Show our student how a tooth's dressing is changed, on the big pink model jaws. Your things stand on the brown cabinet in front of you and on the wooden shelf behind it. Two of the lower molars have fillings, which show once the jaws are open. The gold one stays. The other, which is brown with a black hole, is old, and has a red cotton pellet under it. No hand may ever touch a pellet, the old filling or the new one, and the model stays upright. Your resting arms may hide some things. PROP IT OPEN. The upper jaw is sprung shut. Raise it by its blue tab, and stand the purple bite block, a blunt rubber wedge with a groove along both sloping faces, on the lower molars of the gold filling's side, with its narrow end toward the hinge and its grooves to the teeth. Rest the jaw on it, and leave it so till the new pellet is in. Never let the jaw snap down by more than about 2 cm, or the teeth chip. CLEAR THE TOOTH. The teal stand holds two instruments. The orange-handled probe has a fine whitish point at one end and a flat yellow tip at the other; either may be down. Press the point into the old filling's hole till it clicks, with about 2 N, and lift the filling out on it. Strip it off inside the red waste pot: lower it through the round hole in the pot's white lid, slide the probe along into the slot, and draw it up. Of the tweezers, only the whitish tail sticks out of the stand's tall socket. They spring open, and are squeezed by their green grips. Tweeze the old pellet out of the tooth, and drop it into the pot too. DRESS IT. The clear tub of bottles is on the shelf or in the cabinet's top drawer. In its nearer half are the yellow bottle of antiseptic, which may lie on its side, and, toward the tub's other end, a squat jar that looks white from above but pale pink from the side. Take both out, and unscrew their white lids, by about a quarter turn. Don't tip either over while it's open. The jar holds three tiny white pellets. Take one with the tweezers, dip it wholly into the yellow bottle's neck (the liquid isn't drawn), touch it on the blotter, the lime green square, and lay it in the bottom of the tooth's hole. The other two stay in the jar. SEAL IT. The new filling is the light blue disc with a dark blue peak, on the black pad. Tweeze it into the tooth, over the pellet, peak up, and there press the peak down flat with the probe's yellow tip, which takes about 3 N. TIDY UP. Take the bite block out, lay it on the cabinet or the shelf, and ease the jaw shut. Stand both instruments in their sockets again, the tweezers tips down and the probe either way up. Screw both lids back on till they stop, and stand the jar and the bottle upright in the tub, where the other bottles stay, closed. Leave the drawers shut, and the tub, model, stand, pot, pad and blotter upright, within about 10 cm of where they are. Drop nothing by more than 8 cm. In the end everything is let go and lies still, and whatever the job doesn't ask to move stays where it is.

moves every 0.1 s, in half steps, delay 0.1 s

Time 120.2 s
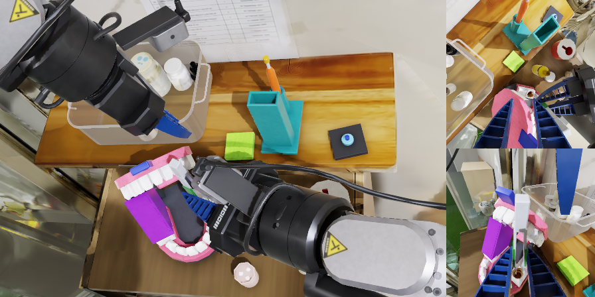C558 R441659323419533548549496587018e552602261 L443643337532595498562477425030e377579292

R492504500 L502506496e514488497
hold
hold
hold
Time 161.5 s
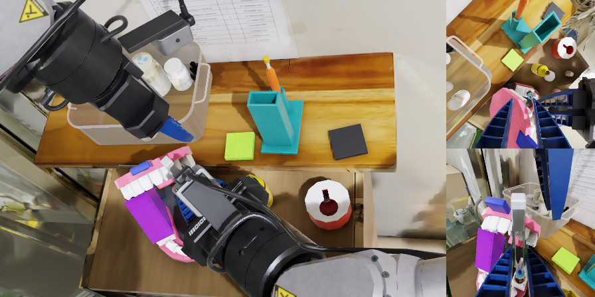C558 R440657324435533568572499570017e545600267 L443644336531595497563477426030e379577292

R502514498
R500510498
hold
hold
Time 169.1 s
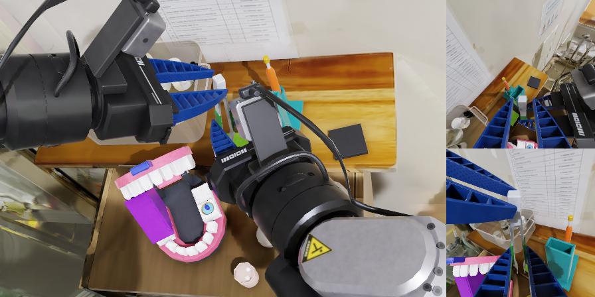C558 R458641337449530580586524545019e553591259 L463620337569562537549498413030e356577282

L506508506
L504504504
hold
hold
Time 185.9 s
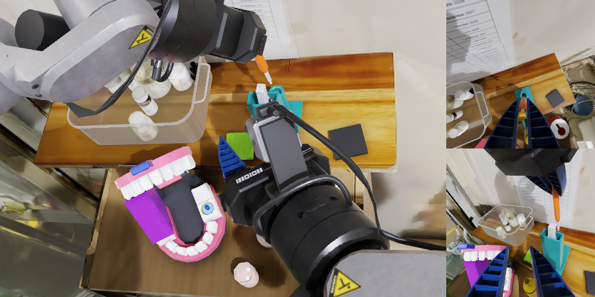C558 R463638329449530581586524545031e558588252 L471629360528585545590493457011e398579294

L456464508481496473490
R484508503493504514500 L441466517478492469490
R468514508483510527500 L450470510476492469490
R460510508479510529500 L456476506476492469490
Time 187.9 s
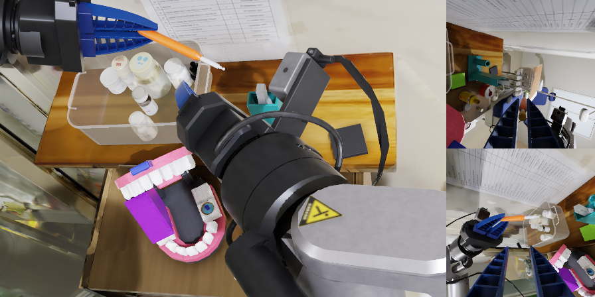C558 R455615331449532580543590491031e556584253 L444614355592539507538408512011e362598291

L483508485476492469490
L485512485476492469490
L487514483477494471490
L491516478479494471490
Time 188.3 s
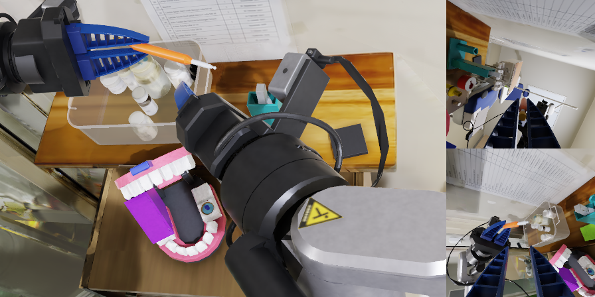C558 R455615331449532580543590491031e556584253 L441615352598519507516406529011e354607286

L495520474479492471490
L499524474479492473490
L501522478483494477490
L501518482485496483490
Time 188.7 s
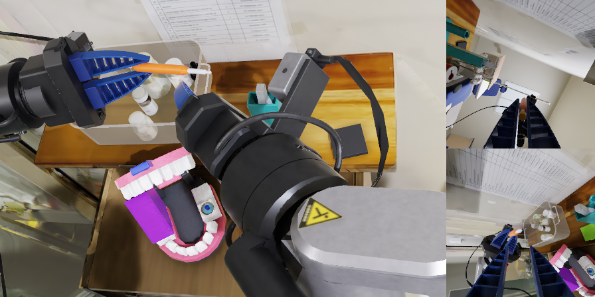C558 R455615331449532580543590491031e556584253 L441618347599500510495410543011e348616280

L502510490492498490490
L500508492494498492490
L502506490493498488490
L502510490491498488490
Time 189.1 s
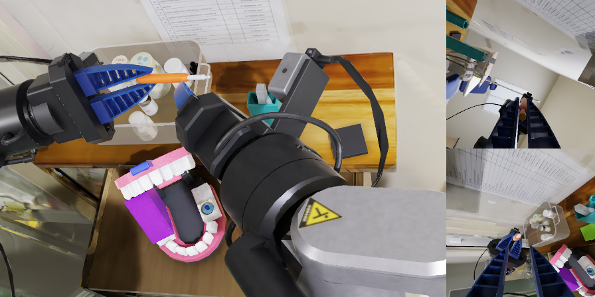C558 R455615331449532580543590491031e556584253 L441620344599492512487414549011e347621277

L502510490492498490490
L502510490494496490490
L502508492494496490490
L500506496496498494490
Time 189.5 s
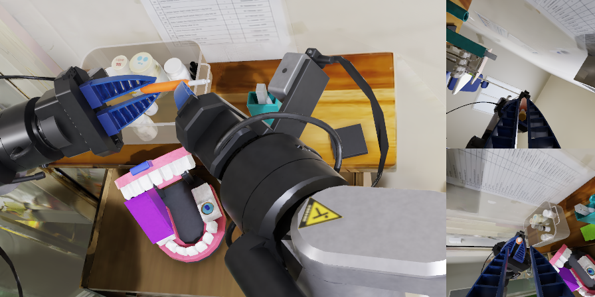C558 R455615331449532580543590491031e556584253 L442622342598485514480418553011e346625275

hold
hold
hold
R493504510498498502500
R487508521
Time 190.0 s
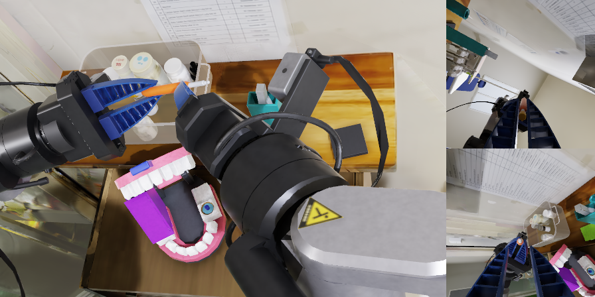C558 R455614331449532580543590491031e556584253 L442623342598484515478419554011e346627274

R491512522498498502500
R495510512
R499510512
R495508512
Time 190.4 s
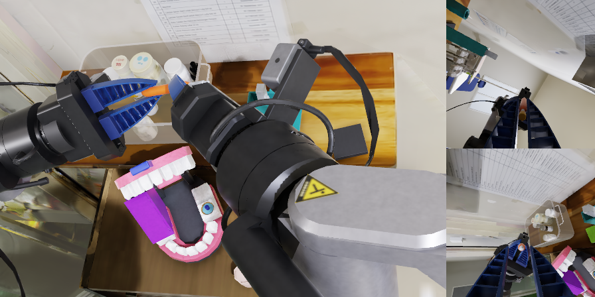C558 R453616334447532579542591491031e555586255 L442623342598484515478419554011e346627274

R495510512
R493508512
R493510514
R495508512
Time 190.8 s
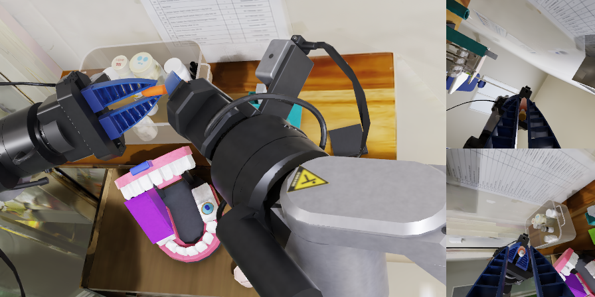C558 R451617337447532578541591491031e553587257 L442623342598484515478419554011e346627274

R500506506
R502504502
R502504502
R502504502
R502504502
hold
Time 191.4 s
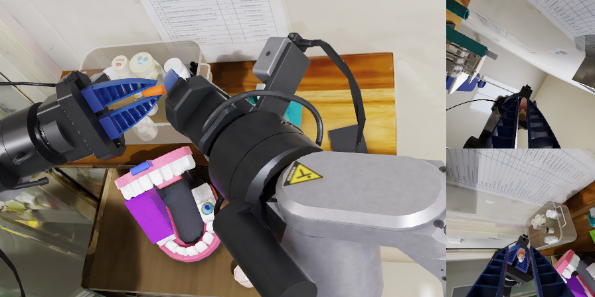C558 R451617338447532579542591491031e553587258 L442623342598484515478419554011e346627274

hold
R500500500500500500469
R500500500500500500469
R500500500500500500484
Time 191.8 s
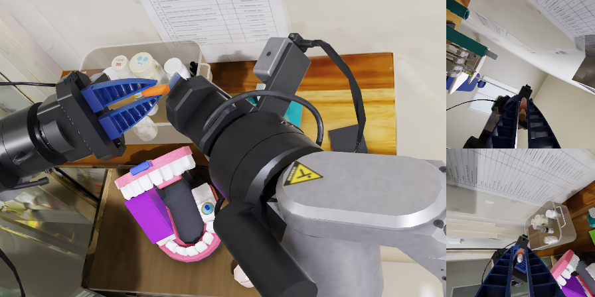C558 R451617338447532579542590491013e553587258 L442623342597484515478419554011e346627274

R500498500500500500490
R500498500500500500490
R500498500500500500490
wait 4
L500500500500500502524
L500500500500500502524
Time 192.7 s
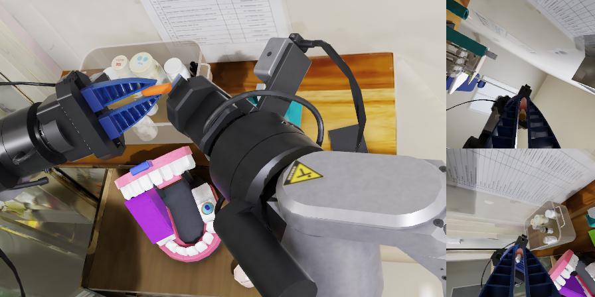C558 R451618338447532579542590491010e553587258 L442623342597484515478419554014e346627274

L500498500500502500517
hold
hold
hold
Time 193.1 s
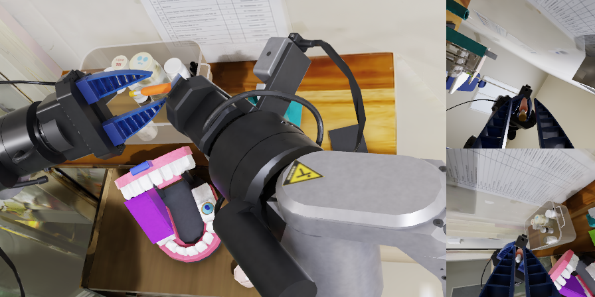C558 R451617338447532579542590491010e553587258 L442622342598484515479419554034e346626274

hold
L482502497
L468506496
L464506500
L472502499
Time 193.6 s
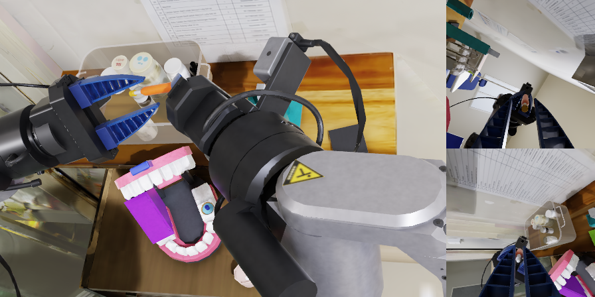C558 R451617338447532579542590491010e553587258 L438623341598484514479419555034e344626273

L476502499
L480502499
L482502499
L482500501
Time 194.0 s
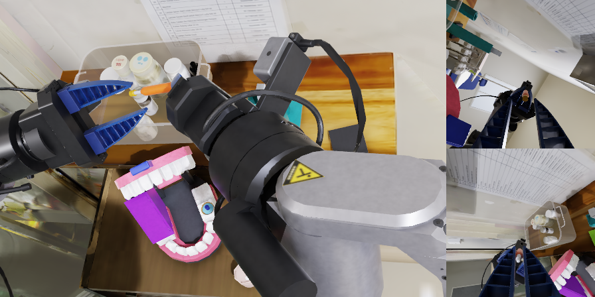C558 R451617338447532579542590491010e553587258 L434624340598484514479419555034e343626272

L482500501
L484500501
L488500501
L494498502
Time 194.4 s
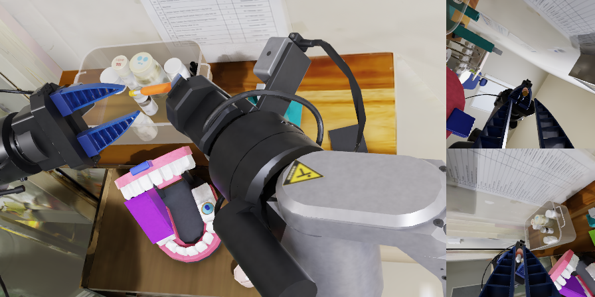C558 R451617338447532579542590491010e553587258 L431625340598484514479419555034e342625271

L496498502
L498498502
L498496500
L498496500
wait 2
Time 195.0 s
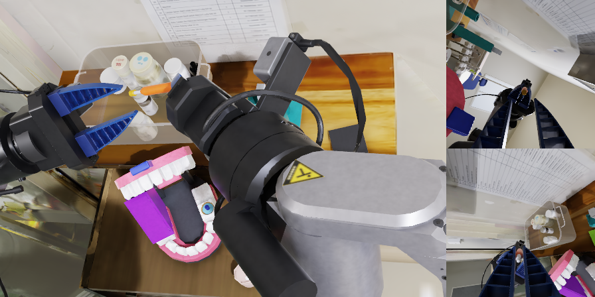C558 R451617338447532579542590491010e553586257 L431624340598484514479419554034e342625271

hold
R513470487503490490491
R527440475505480480491
R537424480511478475491
R535434482511478475491
R525462485511480477491
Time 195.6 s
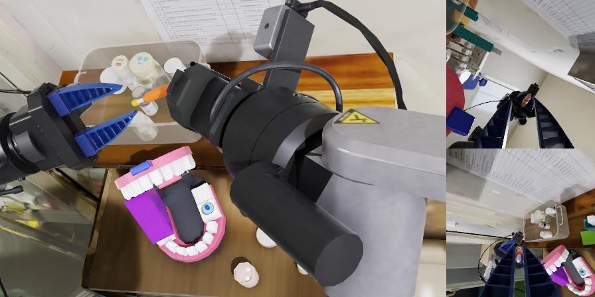C558 R455608332441539571556583501010e556575248 L431624340598484514479419554034e342625271

R517482487511480477491
R511510485507478476491
R507520488507478476491
R503536488507478476491
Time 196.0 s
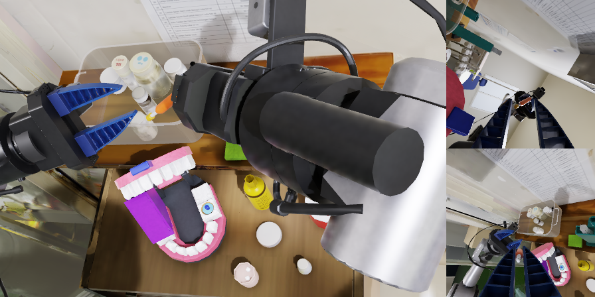C558 R458607328437545563568571518010e556570243 L431624340598484514479419554034e342625271

R497544488507478478491
R495554488505478478491
R493556488505478476491
R491558488505478476491
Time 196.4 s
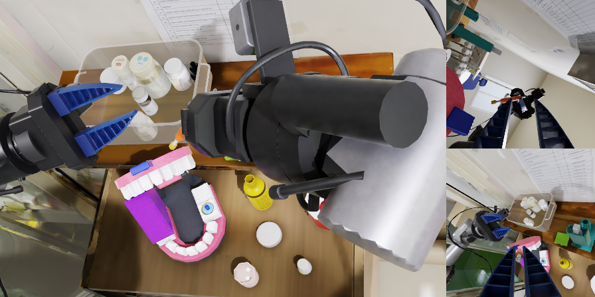C558 R458616326435553555575556534010e556572246 L431624340598484514479419554034e342625271

R489558487505476476491e492524532
R487558489505476476491e488524535
R484554491505476476491
R482552491505478476491
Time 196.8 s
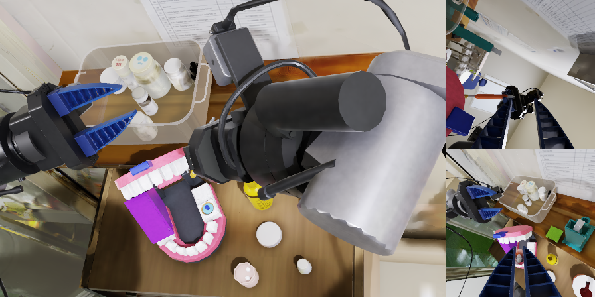C558 R456627323437562546577540550010e553575252 L431624340598484514479419554034e342625271

R480552493505478476491
R474548493507476474491
R470544495507476476491
R468538498507476478491
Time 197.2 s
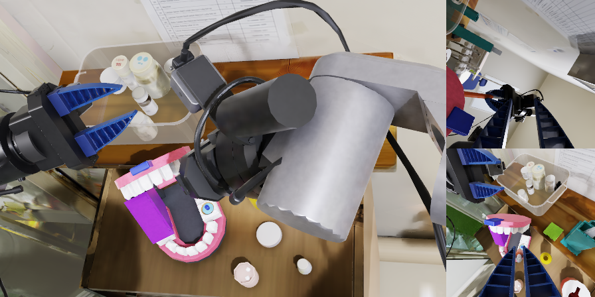C558 R452637322442571539572523565010e547576260 L431624340598484514479419554034e342625271

R472532499505480480491
R476522501503486484491
R482518501503490488491
R486518501503492490491e479512519
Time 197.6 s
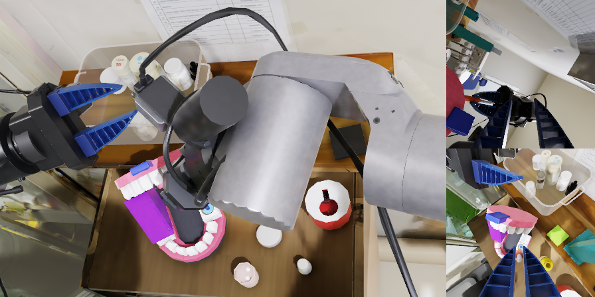C558 R447643322447577535566512575010e540577266 L431624340598484514479419554034e342625271

R488516501502492492491e483514517
R488514499500494494491
R490514500502496494491
R490514500502494494491
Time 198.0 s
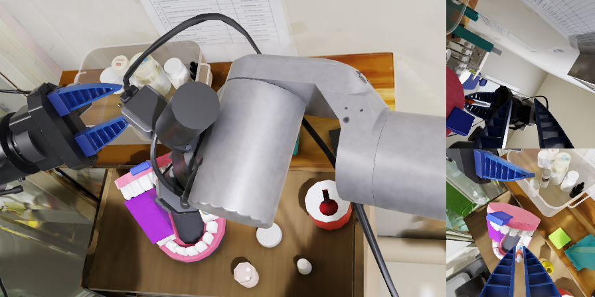C558 R444646322449580533562507578010e537578269 L431624340598484514479419554034e342625271

R492512498502494494491
R496508500
R498506500
hold
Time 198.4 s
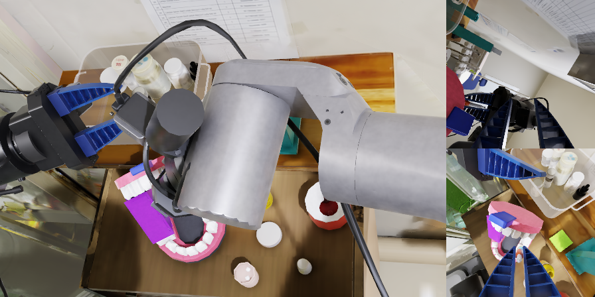C558 R443647322451580533560504580010e534578271 L431624340598484514479419554034e342625271

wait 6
R500506500
R500512500
R498514498
R500514496
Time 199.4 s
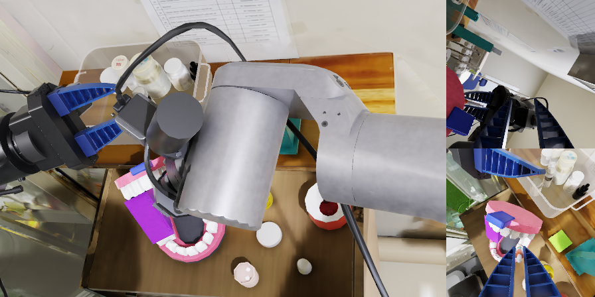C558 R443649322451581533560503580010e534579271 L431624340598484514479419554034e342625271

R500512496
R500512496
R498514496
R500516494
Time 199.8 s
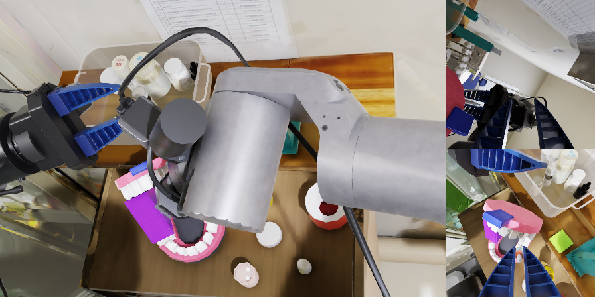C558 R443651323451580534560503580010e534579271 L431624340598484514479419554034e342625271

R500512494
R500508494
R500492494
R500476494
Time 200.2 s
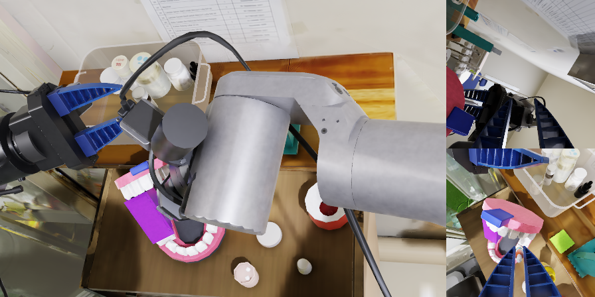C558 R443652322451581533560504580010e534580271 L431624340598484514479419554034e342625271

R500462500
R500458504
R500474502
R498490502
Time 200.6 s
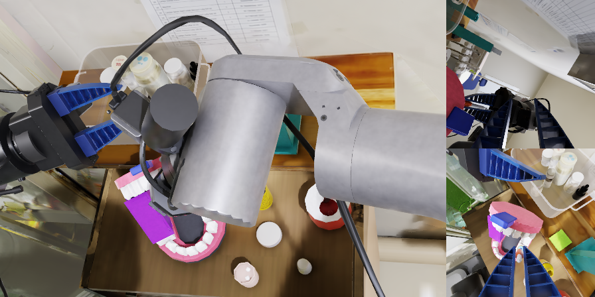C558 R443646322451581533560504580011e534577271 L431624340598484514479419554034e342625271

hold
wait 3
R526484507500508500490
R553470513500520500490
R561464519502524498490
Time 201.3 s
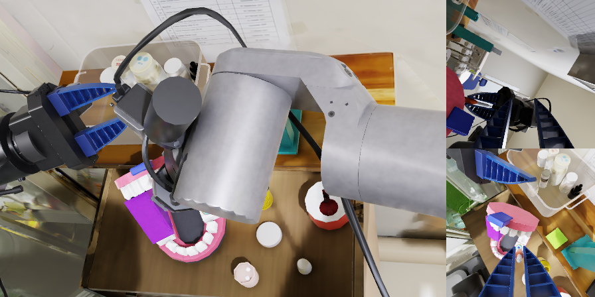C558 R446643323453581535564504577011e536576269 L431624340598484514479419554034e342625271

R559466517502522498490
R561468519502524498490
R557470517500524498490
R557474521500524498490
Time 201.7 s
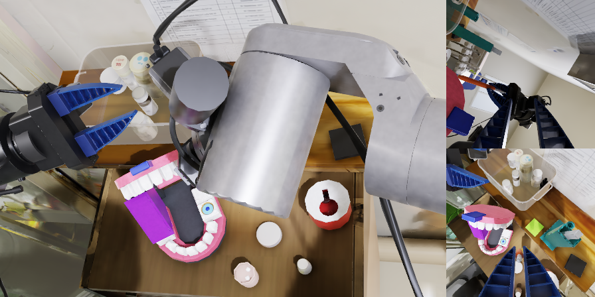C558 R459637327461581543577503564011e541572264 L431624340598484514479419554034e342625271

R561476527500528498490e517500487
R549482524500522498490e512506491
R543490528500524500490
R554494537500534500490
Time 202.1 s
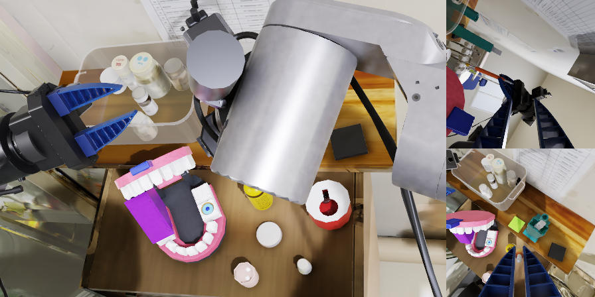C558 R469632331470582549587502550011e543571261 L431624340598484514479419554034e342625271

R556502545500536498490
R550508548500536498490
R539516550500536496490
R531518555500534496490
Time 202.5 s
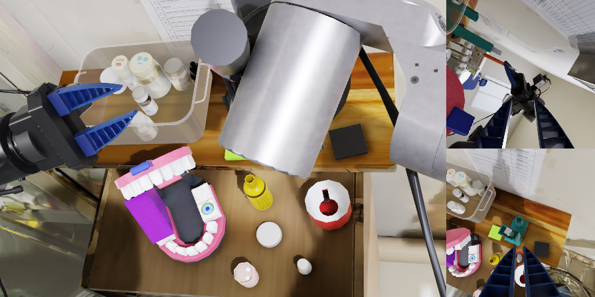C558 R480633341485582555597502525010e541571263 L431624340598484514479419554034e342625271

R505512560500530498490e450520545
R489506559500526498490e440522547
R478506545498518500490
R478504533498510500490
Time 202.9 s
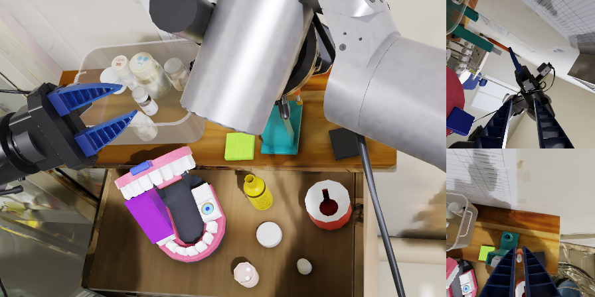C558 R481635352498582557600500504010e531573270 L431624340598484514479419554034e342625271

R477502523
R479502517500502500490
R483502513
R487502511500502498490
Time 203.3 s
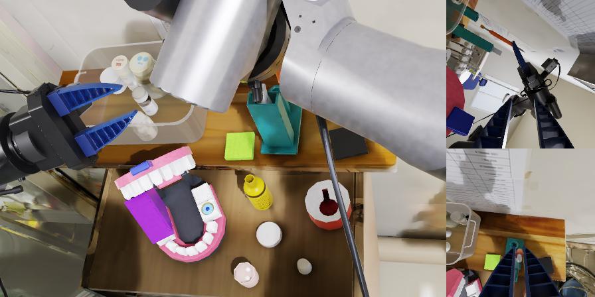C558 R476635357500583556600500500010e524575274 L431624340598484514479419554034e342625271

R488502509
R488502509e487514511
R491502510500502500490e487516511
R486506509
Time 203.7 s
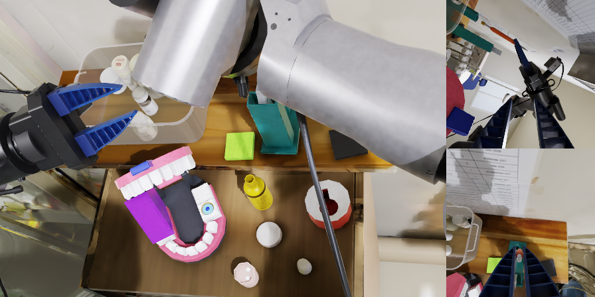C558 R474635359501583556600499499010e520576276 L431624340598484514479419554034e342625271

R492504504
hold
hold
hold
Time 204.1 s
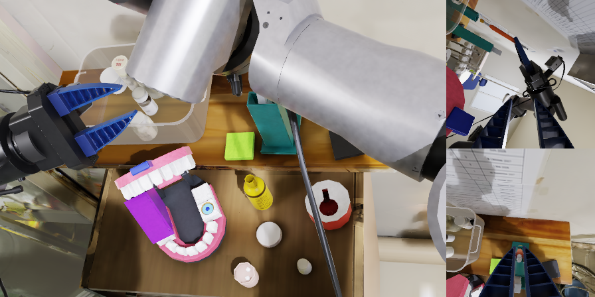C558 R472636360501583556600500499010e519577277 L431624340598484514479419554034e342625271

hold
R500518500
R500534500
R500548498
R500546498
R500536496
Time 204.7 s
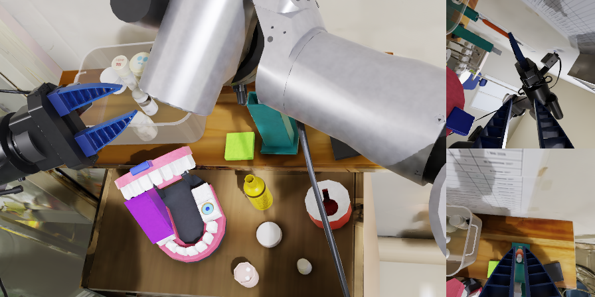C558 R473642360501582557600500498010e519579277 L431624340598484514479419554034e342625271

R500530496
R500528498
R500526498
R500522498
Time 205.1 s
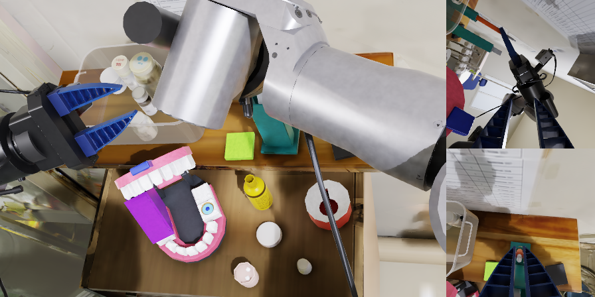C558 R473647360501583556600500499011e520582278 L431624340598484514479419554034e342625271

R500518498
R500516498
R498516498
R498518500
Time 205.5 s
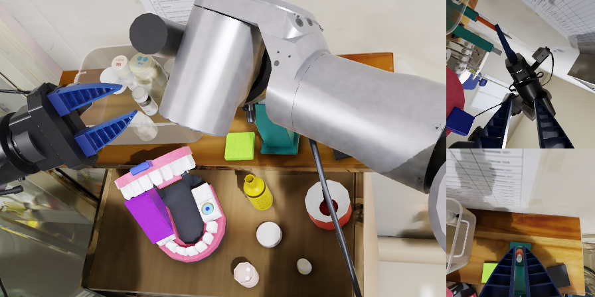C558 R473650360501583556600500498011e520583278 L431624340598484514479419554034e342625271

R500514500
R500506498
hold
hold
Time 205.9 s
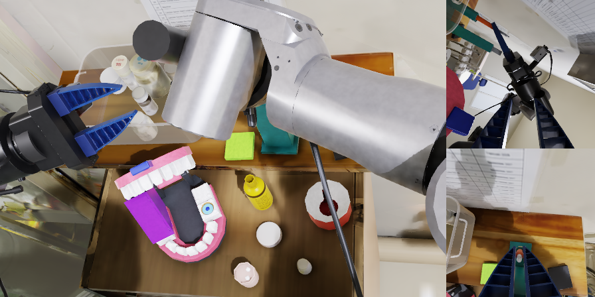C558 R472652360501583556600500499011e520584279 L431624340598484514479419554034e342625271

hold
R500502500500500498514
R500502500500500498514
R500500500500500500511
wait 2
